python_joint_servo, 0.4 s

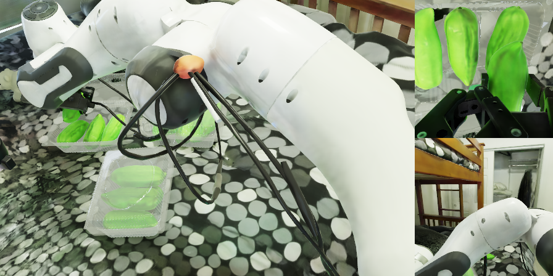R joints 56 65 -2 -54 -7 142 57, 517 706 115, 28 25 -93, -7 97 24, 49. Camera -250 176 724, 72 16 -67, 13 -99 -10
arm.servo_j([0.969, 1.141, -0.033, -0.949, -0.115, 2.471, 0.998])
arm.gripper.move(0.049)

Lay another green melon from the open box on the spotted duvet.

arm.servo_j([0.969, 1.095, -0.030, -1.000, -0.113, 2.428, 0.993])
arm.gripper.move(0.008)
